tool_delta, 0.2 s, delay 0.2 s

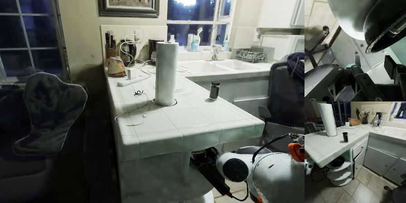R 339 577 693, 24 54 81, -67 -51 54, 44. Camera 660, 1 38 92, 100 -1 0

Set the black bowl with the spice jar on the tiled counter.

R514499552498501498501
